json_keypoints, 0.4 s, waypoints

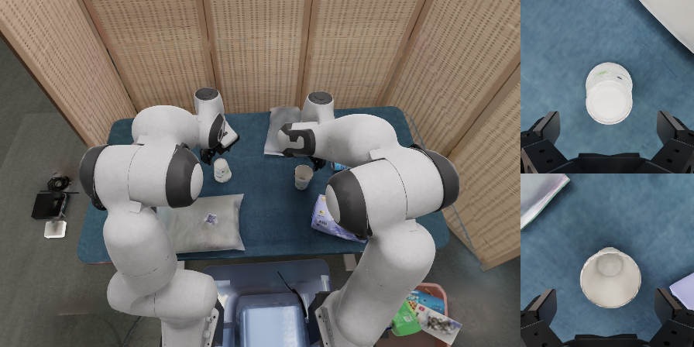R 499 -149 154, 1 2 -100, -68 -74 -2, 85. L 541 177 135, 2 1 -100, -73 69 -1, 85. Camera -165 14 1121, 54 0 -84, 0 -100 -1
{"right": {"points": [497.6, -151.1, 273.8, 534.0, -110.4, 154.8, 463.1, -187.6, 152.9]}, "left": {"points": [539.3, 175.9, 255.3, 503.3, 212.9, 135.0, 579.4, 140.8, 135.7]}}

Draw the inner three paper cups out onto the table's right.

{"right": {"points": [491.6, -150.9, 275.8, 527.4, -110.9, 156.4, 455.9, -187.8, 155.3]}, "left": {"points": [537.6, 177.6, 258.1, 499.6, 212.2, 137.7, 575.8, 139.9, 138.6]}}
